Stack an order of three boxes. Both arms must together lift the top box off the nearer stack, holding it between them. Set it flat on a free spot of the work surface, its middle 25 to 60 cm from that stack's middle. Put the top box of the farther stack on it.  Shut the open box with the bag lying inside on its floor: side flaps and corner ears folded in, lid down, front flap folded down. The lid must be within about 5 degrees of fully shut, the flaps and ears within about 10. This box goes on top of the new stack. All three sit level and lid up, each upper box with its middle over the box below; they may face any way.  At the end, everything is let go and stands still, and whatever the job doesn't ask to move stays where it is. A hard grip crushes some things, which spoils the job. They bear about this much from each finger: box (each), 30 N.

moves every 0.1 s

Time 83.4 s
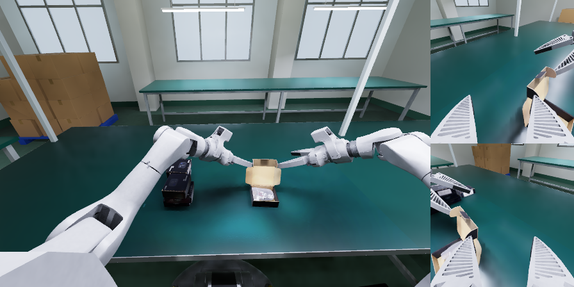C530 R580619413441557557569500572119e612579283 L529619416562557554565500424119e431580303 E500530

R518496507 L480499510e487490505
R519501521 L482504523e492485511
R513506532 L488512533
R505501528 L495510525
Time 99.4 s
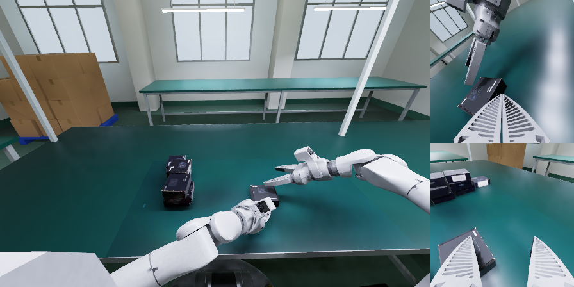C530 R565636405435557550560499580119e615580278 L552644369561550562543545422000e427595278 E500530

R513490477 L480493485
R512493475 L481493485
R512488476 L480492485
R511490476 L481493485
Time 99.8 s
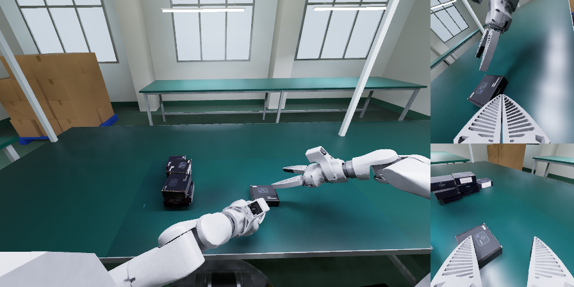C530 R571631397435557550560499580119e622576269 L545639364560550562543546422000e421594274 E500530

R506497484 L488499490
R504497487 L490500491
R504492489 L490498491
R505492489 L490498491
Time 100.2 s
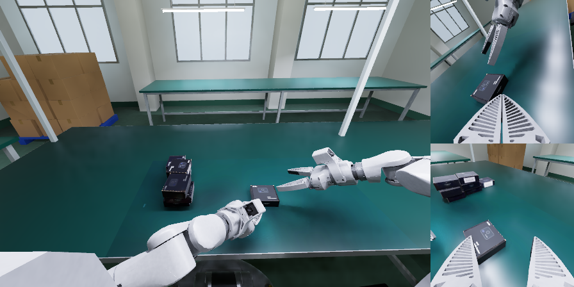C530 R573630391435558549560499580119e625573264 L542637361560550563543546422000e417593271 E500530

R503494491 L492500492
R502495493e501500492 L493501492
R501495494e500502493 L494501493
R500498492 L494501493
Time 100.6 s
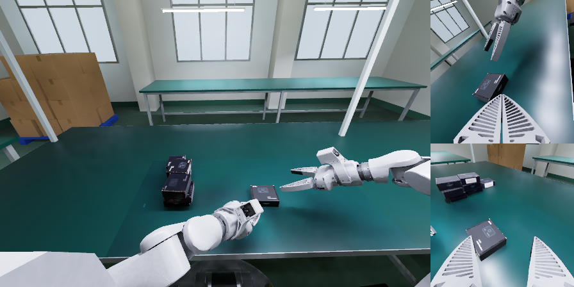C530 R575628389435558550560499580119e626572262 L540635359560550563543546422000e415592270 E500530

R500497492 L494502494
R501495493 L494502494
R500496495 L496502495
R498497498 L497503496
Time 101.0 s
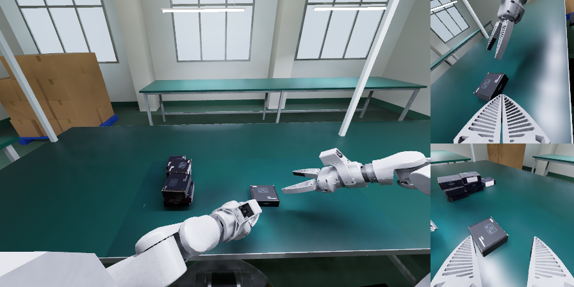C530 R576628387435558549560499580119e627571260 L539634358560550563543546422000e414591269 E500530

R497496500e497504500 L498504497
R497495501e497504500 L498504497
R497498500 L498504497
R498498500 L498504497
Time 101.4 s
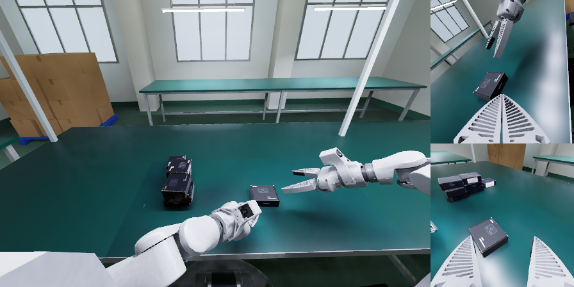C530 R576627387435558549560499580119e627572260 L538635358560550562543546422000e413591269 E500530

R498498500 L499503498
R499498500
R499498500
hold
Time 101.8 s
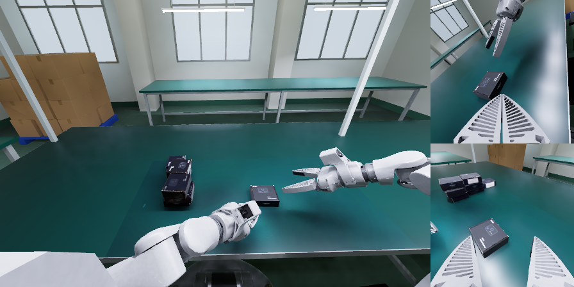C530 R576627387435558549560499580119e627572259 L538635358560550562542546422000e413591269 E500530

hold
hold
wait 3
R487498500503498498475 L487495504501501501514
R474495500505497496475 L473490508502503503507
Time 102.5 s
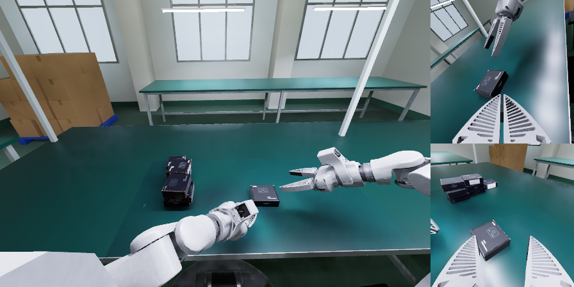C530 R572625387435557550559497581098e627572259 L534634358560551562541547422005e411589268 E500530

R469495499506496494490 L467486510503504504500
R482499498503498495500 L480491506503502502500
R482499498503498495477 L480491507503502502500
R476498499505497494476e496506500 L473488509502503503500
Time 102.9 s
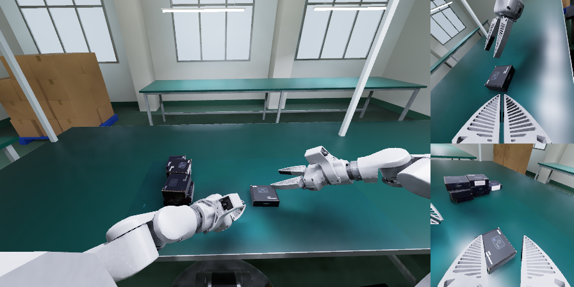C530 R562623386436558551555487583073e627572258 L524630362560552561536551422004e402581268 E500530

R470497498506496493489e495508501 L468487510503504504500
R481498499503498496500 L480492505502503502500
R480497500503498496477 L480493505502503502506
R475496502505497494476 L474489508502503503506
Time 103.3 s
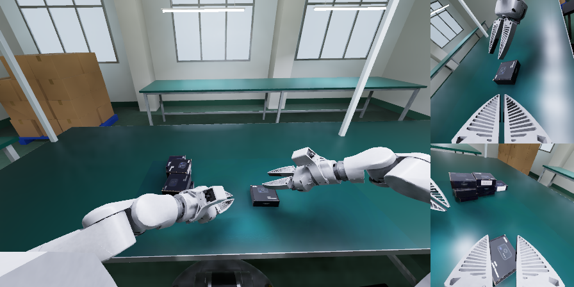C530 R552623384438559551550479584048e625574258 L513626365560552560531554422007e394572266 E500530

R469492502507496494489 L468489509503504504500
R482493504505498496500 L480493504502503502500
R481494503505498496476 L479496504501502503500
R475494502506497494476 L472492508502503503500
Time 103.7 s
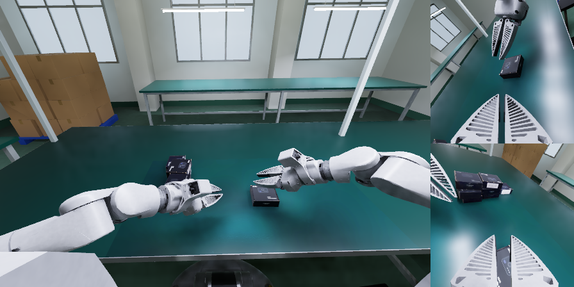C530 R541621384440560553544470585022e624575260 L503621368561553560526558423009e388562263 E500530

R469491502507496494489 L466491510503504504500
R482492505505498496500 L478498504501503503500
R481492505505498496500 L478501504501502503505e495489490
R474495504506498494500 L471497509502503503505e495489486
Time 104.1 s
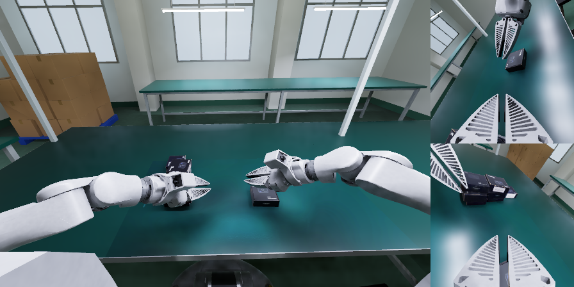C530 R531621383441560554538462584016e622577264 L492618371561553559521561423012e384552260 E500530

R467492503507497494500 L466500508502504503500
R480491505506498496500 L478502504501502502500
R481491506506498496500 L479505503501502503500e499502490
R474497504506497494500 L472501508502504503500e500506487
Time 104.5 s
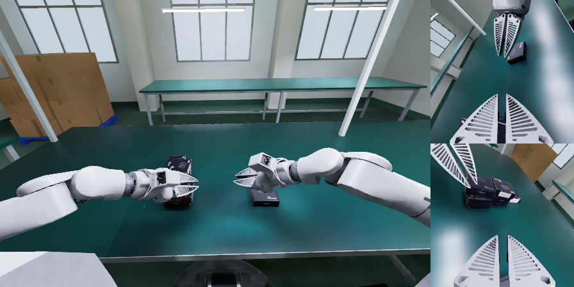C530 R521621382443561555532454583016e619580269 L482618374561555558515563424013e383549256 E500530

R467493504508496494500 L466502510502504503500
R480490507506498496500 L477502506502502502500
R480491506506498496500 L477502506502502503500e501508492
R473495505507497494500 L470501509503503504500e501510493
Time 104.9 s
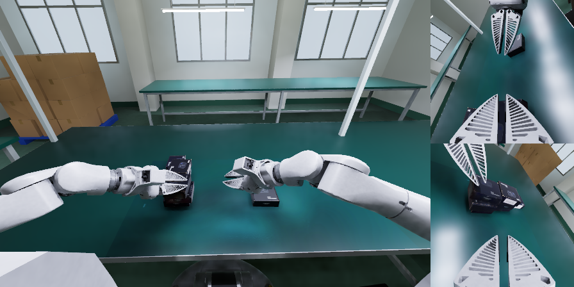C530 R510621382445561557524446581016e614583274 L471618377561556556509566425013e382549253 E500530

R466492504508496494500 L465499513503503503500
R480489507506498497500 L477500508502502502500
R479490506505498497500 L476498509503502503500e501506499
R473495504506498494500 L470498511503504504500e501507501
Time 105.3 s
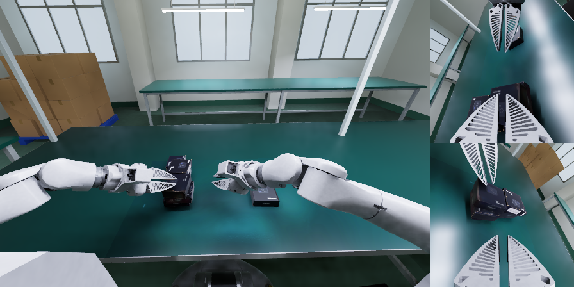C530 R499620381446560559517439578016e608585280 L460619379561557555503568426013e383551252 E500530

R469492504507497494500 L467497513504503503500
R479489506506498497500 L477496511503502502500
R483492506505498497500 L481497508502502502500
R485497505504498496500 L481497508503502502500
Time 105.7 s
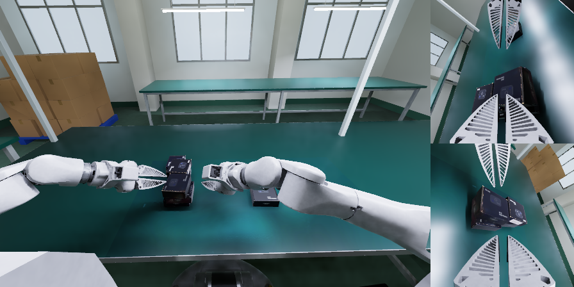C530 R490619381447559560510434574016e602586286 L450618383561557555500570428013e383551254 E500530

R486496506504499497500 L482497507503502502500e502506503
R489496506504499497500 L486499505502502502500e502507503
R492497505503499498500 L489497506
R495496506503500498500 L491498505
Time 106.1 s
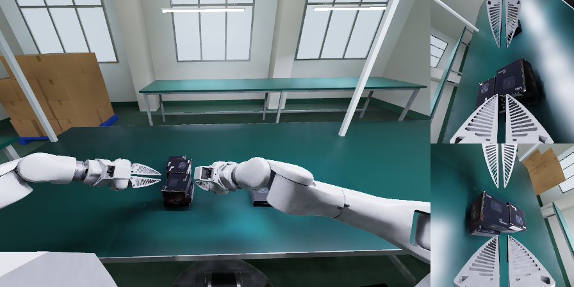C530 R485618381447559561506431572016e599586290 L445618384561557555497571430013e383552255 E500530

R495498505502500498500 L492499504501501502500
R495498505e492503503 L493499504
R496498505502500498500e493503501 L492499504
R496500502 L492499503501501501500
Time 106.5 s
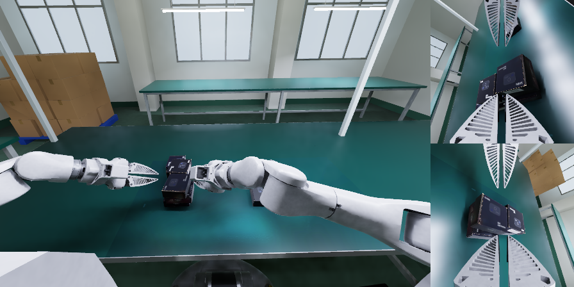C530 R482617381448559562505429571016e596587291 L442618385561558555496571430013e383552256 E500530

R497502501501500499500 L494499503e502505502
R500500504 L497499502e501506501
R502500504 L499498502
R502499504 L499499502
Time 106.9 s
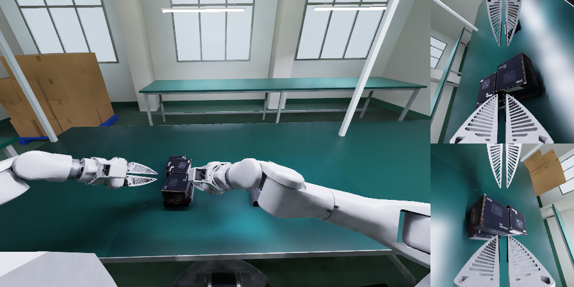C530 R481618381448559562504429571016e595587291 L441618385561558555495571430013e383553256 E500530

R502499504
R501499503
R501499502
R501500502
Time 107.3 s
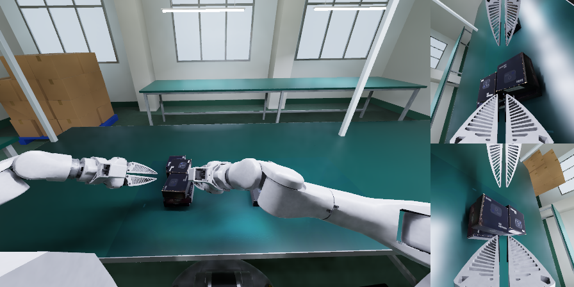C530 R481618381448558563504429570016e595587291 L441617386561558555495572430013e384553256 E500530

hold
hold
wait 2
R497514504 L504514503
R494528508 L509528507500501500500
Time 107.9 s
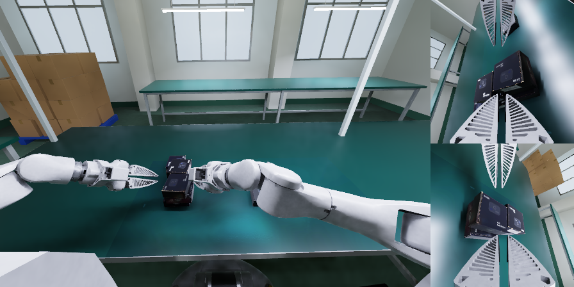C530 R481620384449558564504428569016e595587291 L442623386561559554494571430013e384555258 E500530

R492534505 L510525510
R490528501499501500500 L510515510
R487524500 L512513507
R486515498 L512508503
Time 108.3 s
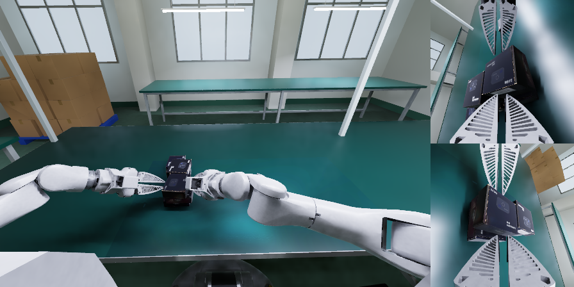C530 R477630386449558564505428569016e591590289 L447631388561558554494571430013e386560261 E500530

R487507497 L510501501
R492496496 L506492499
R496488496 L503486497
R495479494 L503479496
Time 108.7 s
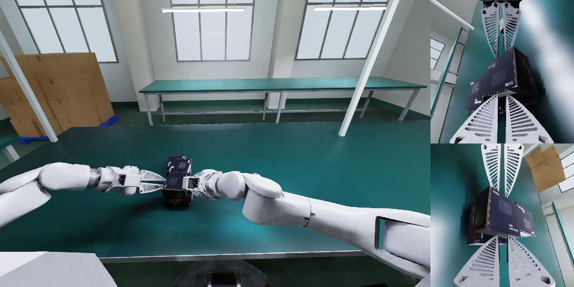C530 R476628386450558564505428569016e589590291 L448628388560558555494572431013e386559260 E500530

R495473494 L502474497
R495469494 L502470497
R495466494 L503468496
R495478496 L503481497
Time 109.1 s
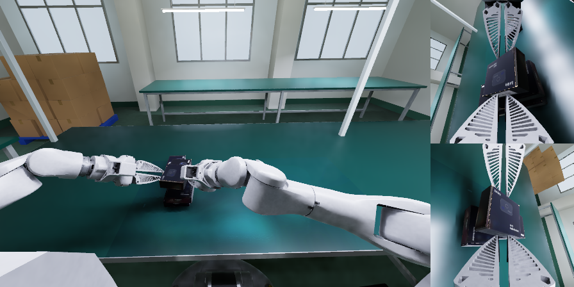C530 R476617385450558564505428569016e588587295 L447616387560558555494572431013e384555258 E500530

R495491497 L503495497
R496498496 L503499498
R496498497 L503498499
R496498497 L503498499
R497499497 L503498499
R497499497 L503498499
R497499498 L503498499
R497500498 L503498499
R497500498 L503498499
R497500498 L503498499
R497500498 L503498499
R497500498 L503498499
R497500498 L503498499
R497500498 L503498499
R497500498 L503498499
R512500502500498500500 L518498502
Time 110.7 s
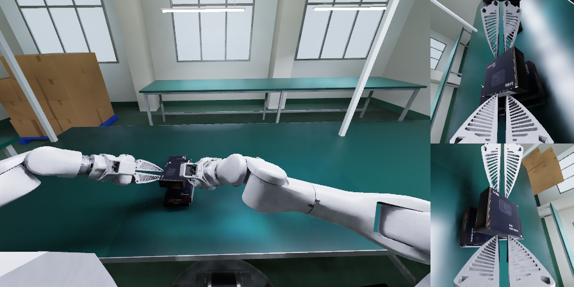C530 R476616385450558564505428569017e590586296 L448616387560558555494572430013e384555258 E500530

R526500507 L532498506500499500500
R528501508500498500500 L534497507
R528502506499497500500 L534496507501499499500
R531502506499497500500 L537496509
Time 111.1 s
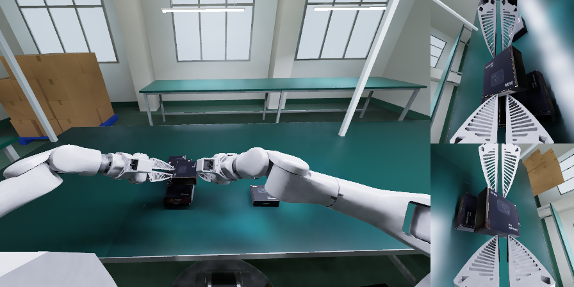C530 R489615389448558563503428569017e600583292 L460617390558559556496571430014e385558261 E500530

R528503505 L534496508501499499500
R527504504500497500500 L534493509
R530503506499497501500 L537494509501499499500
R529504507499498500500 L535493508
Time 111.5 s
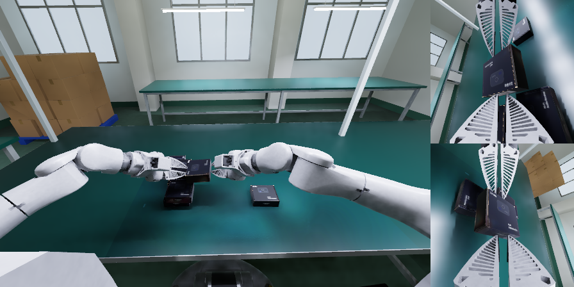C530 R501615393446558561501428569017e610579288 L472617394557559557497571430014e388563266 E500530

R529505507500498500500 L536494508501499499500
R531505508500497500500 L538495509
R529505507 L535494508501499499500
R528507509 L534496510
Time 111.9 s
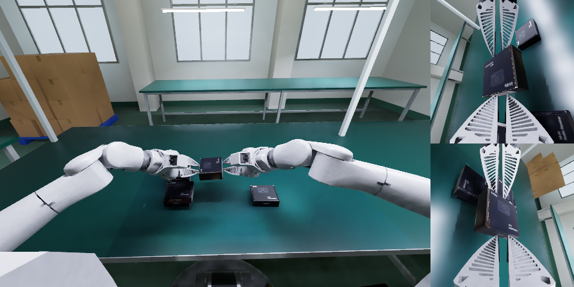C530 R513615397445558560499428569017e617575284 L484617398555559559498572430014e393568273 E500530

R529510511499498501500 L536501512500499498500
R525509510 L531501511
R524511511 L530503513501499499500
R525514513499498500500 L531508515
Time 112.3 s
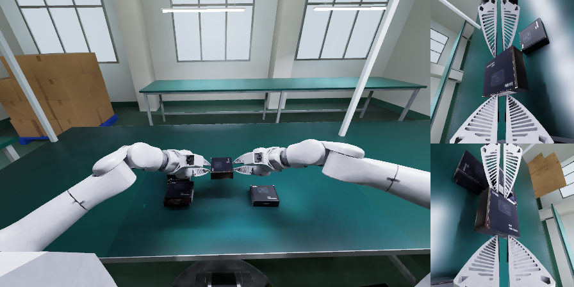C530 R524620403444559559498428569017e620572282 L495621403554559560500572430014e400573280 E500530

R523512513 L529507514
R522511514500498501500 L528506515500499498500
R524512516 L530509517
R522512514 L528508515500499499500
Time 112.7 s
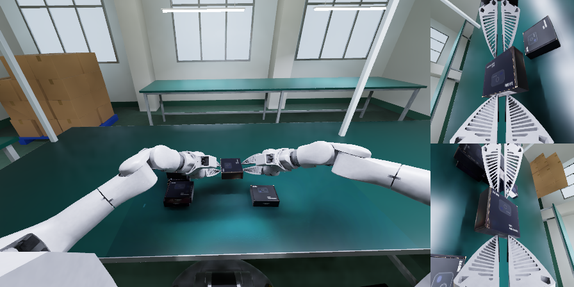C530 R534625409443559558496428569017e620571283 L506626408554558561501571430014e408577288 E500530

R521511515500498501500 L527507516501498499500
R523513516 L529509517
R521512514 L527508515
R521511515500498500500 L527508515500499500500
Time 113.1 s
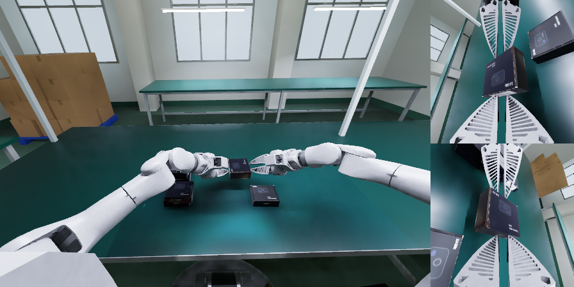C530 R544630415442558557495428569017e618572286 L515631414553558562503572430014e417580294 E500530

R523513517e485507516 L530510517500498500500
R521511516500498501500e484507516 L528507516
R519514514 L526510515
R519516514500498500500 L524514514501499499500
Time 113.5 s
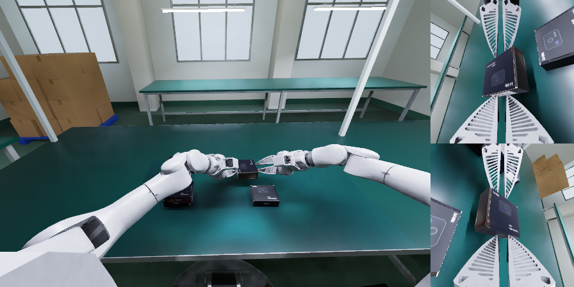C530 R554636421440558555494428569017e612574292 L525637420551559563504571430014e427580300 E500530

R513513510 L520510511
R507513507 L514510507
R504515504 L511512505
R503515503 L509511503
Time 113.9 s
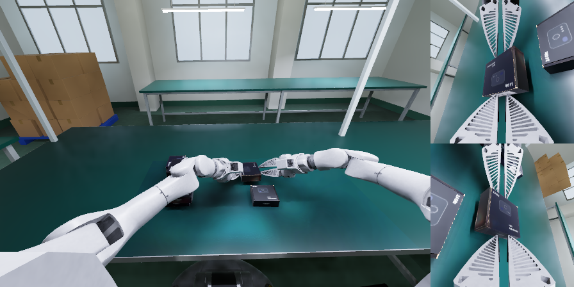C530 R558642424440559555493428569017e606575297 L529643423551558563505571430014e432581303 E500530

R502511503 L508508503
R500509501 L506506502
R499508500 L505505502
R498507500e489501508 L505504501
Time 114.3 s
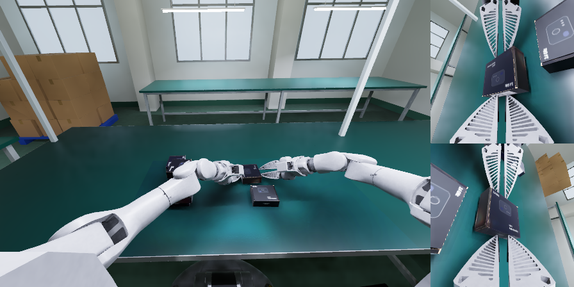C530 R559646425440559555493428569017e602576300 L530647423551558563505571430014e434581303 E500530

R498507500e488501509 L505504501
R498508499 L504504500
R498510497e489499509 L504505499
R498505499e493498507 L505501500
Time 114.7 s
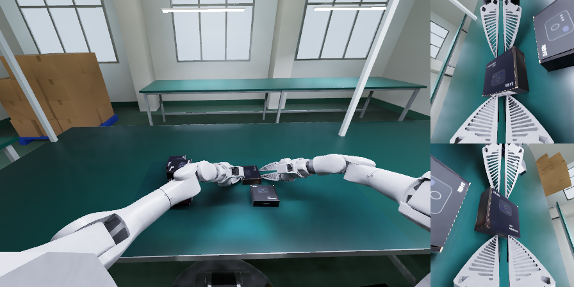C530 R559648425440558555493428569017e599576302 L530649424551558563505572430014e435581303 E500530

R497502499e496497506 L505499500
R498501499e498497505 L504499499
R498502498e498497505 L504499499
R497502498e498497505 L504499499
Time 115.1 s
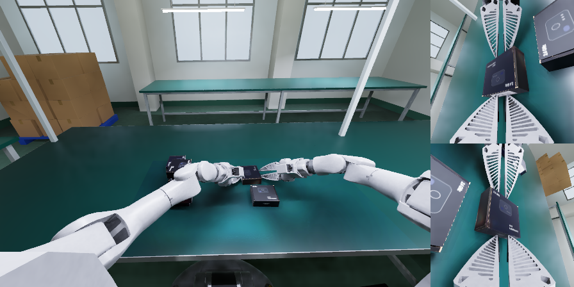C530 R559648425440558555493428569017e598576302 L530649424551558563505572430014e435581303 E500530

R498502498e498497504 L504499499
R498502499e497497505 L504499499
R498502498e497497504 L504499499
R497501498 L504499499
R497502498e498498504 L504499499
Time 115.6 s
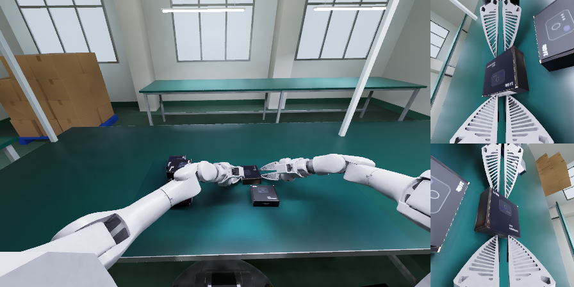C530 R559648426440558555493428569017e598576302 L530649424551558564505572430014e435581303 E500530

R498502498e498497504 L504499499
R498502498e498497504 L504499499
R498502498e498497504 L504499499
R498501498e498497504 L504499499
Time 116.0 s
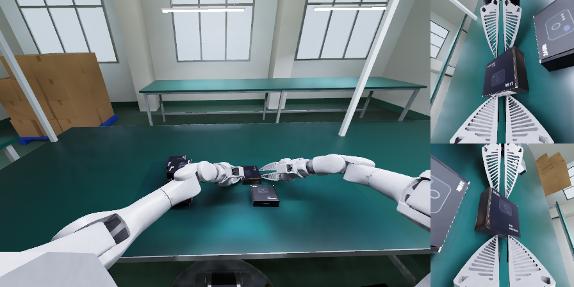C530 R559648426440558555493428569017e598576302 L530649424551558564505572430014e435581303 E500530

R498501498 L504499499
R505500498e491496510 L497497498
R512498499e485491518 L490496498
R513488496e511493499 L483483497
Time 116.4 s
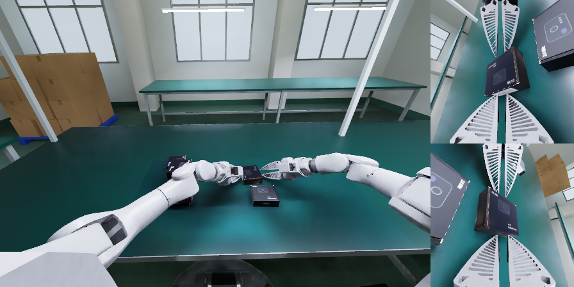C530 R561646425439558554493428569017e597576303 L529646423552557563504572431014e433581303 E500530

R513472495e532492484 L480470496
R509463496 L475465496
R498470493e532495474 L470468496
R483481491499502500500 L465478497500500500500
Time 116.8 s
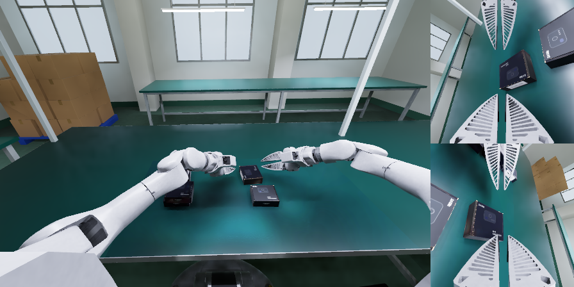C530 R559632424439557555493427568017e609574295 L521632421553557563504572431014e424579299 E500530

R477488491499503499500 L463485498500501500500
R477493492499503499500 L466491497
R475493493499503500500 L467491497499502501500
R472492494499503500500 L465491497
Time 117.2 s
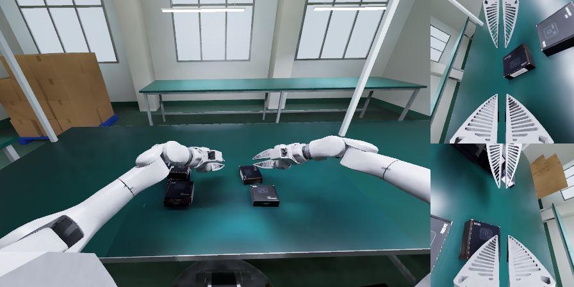C530 R547627421441558556495428569017e613574290 L508627420554557562502572431014e414576296 E500530

R471491494499503500500 L463490499500502501500
R472491495500503500500 L465492497
R471491495500503500500 L463491497500502500500
R471491495500503500500 L465492497
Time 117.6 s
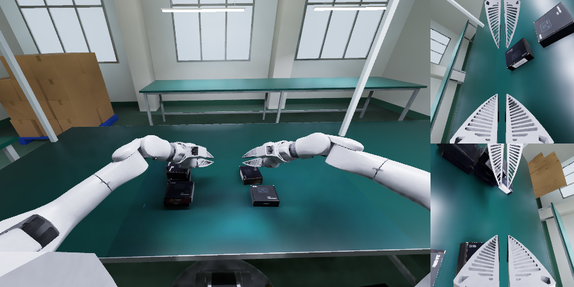C530 R534622419443558558497428569017e613576289 L495621419556557560500573431014e406572292 E500530

R470491496500503500500 L463494498499502501500
R468493496500503500500 L462495497
R468495494499503500500 L462494499500501500500
R467496494 L462497498500502500500
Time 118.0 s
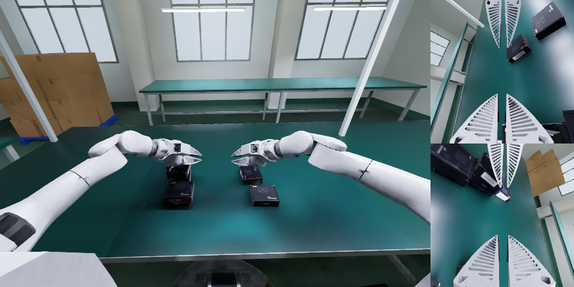C530 R521619416445558560500428570017e609579290 L481618418558557558498573431014e400567288 E500530

R466497496500502500500 L461500498
R467496497500503500500 L462499499499501501500
R466496497500503500500 L462501498499502501500
R465497497500503500500 L460499499500502500500
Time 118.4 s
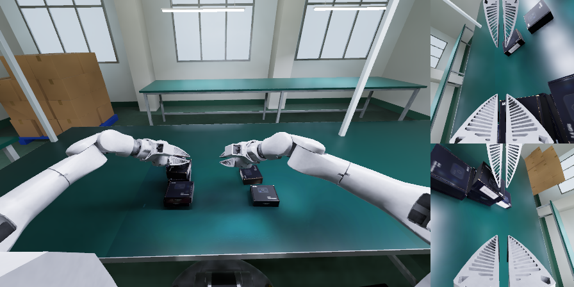C530 R507619414447559562502428570017e601582293 L467619417560558556495572431014e396563286 E500530

R466497497 L461498500
R466497497500503501500 L461498500500501500500
R466497497501503501500e472510507 L462498500500502500500
R467497497501502500500 L464496502
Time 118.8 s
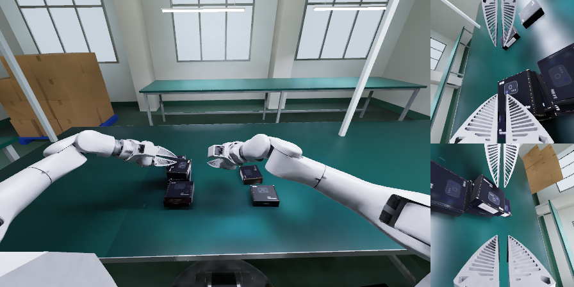C530 R493618412449558564504428569017e592585296 L453619416561558554493572431014e394559287 E500530

R479499497 L476496502500501500500
R485499499499502500500 L481496501
R487500501 L482496501
R486501500 L482497501501501500500
